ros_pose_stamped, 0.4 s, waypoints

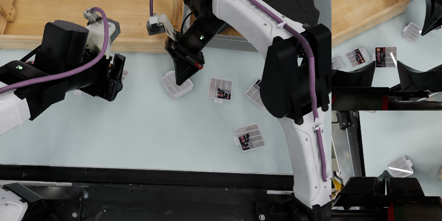R 331 -23 81, -41 60 -69, 85 -2 -52, 0. L 303 148 130, 58 -32 -75, -45 -89 4, 66. Camera 0 -1 708, 36 1 -93, 1 -100 -1
right_pose: {position: {x: 0.3309, y: -0.0234, z: 0.0806}, orientation: {x: -0.712, y: -0.581, z: -0.033, w: 0.394}}
right_gripper: {position: 0.0000}
left_pose: {position: {x: 0.3031, y: 0.1483, z: 0.1298}, orientation: {x: 0.911, y: -0.207, z: 0.343, w: 0.100}}
left_gripper: {position: 0.0660}

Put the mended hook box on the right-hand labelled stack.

right_pose: {position: {x: 0.3345, y: -0.0293, z: 0.0795}, orientation: {x: -0.715, y: -0.581, z: -0.036, w: 0.387}}
left_pose: {position: {x: 0.3255, y: 0.2187, z: 0.1309}, orientation: {x: 0.932, y: -0.087, z: 0.349, w: 0.051}}
left_gripper: {position: 0.0526}
